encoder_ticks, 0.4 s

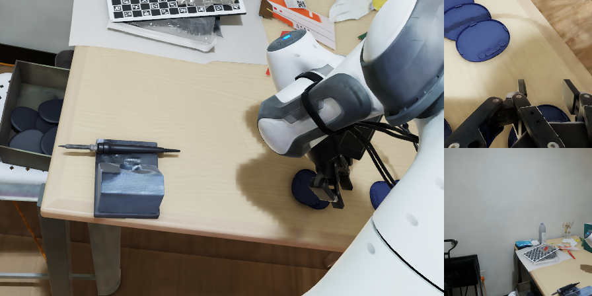R joints -50 37 14 -119 -61 121 -28, 314 -408 42, -54 -43 -73, -63 78 1, 43. Camera 39 193 867, 42 -40 -82, -34 -90 26
1480,2465,2207,697,1351,3427,1735,43

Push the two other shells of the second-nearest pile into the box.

1472,2483,2200,694,1340,3454,1757,42
